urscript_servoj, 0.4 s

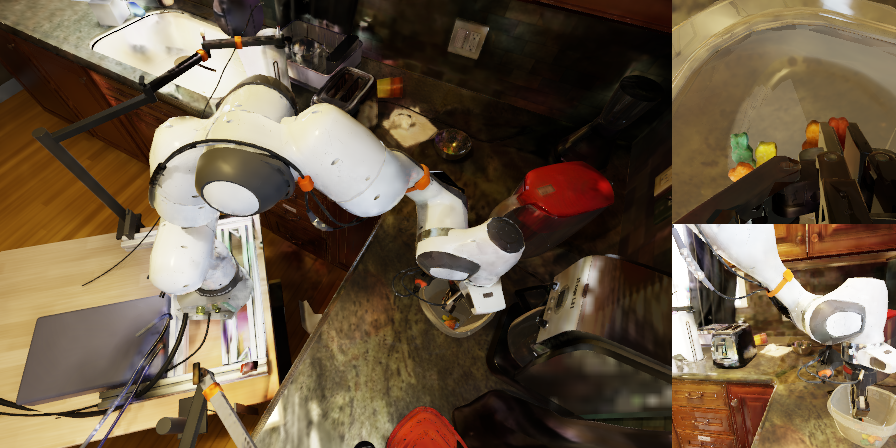R joints -11 20 -8 -116 3 137 26, 571 -191 233, 0 0 -100, 74 68 0, 10. Camera 229 -403 1067, 11 51 -85, 98 -21 0
servoj([-0.1850, 0.3477, -0.1434, -2.0282, 0.0597, 2.3977, 0.4537])
rq_move(226)

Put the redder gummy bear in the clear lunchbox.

servoj([-0.1876, 0.3379, -0.1399, -2.0370, 0.0615, 2.3979, 0.4524])
rq_move(255)
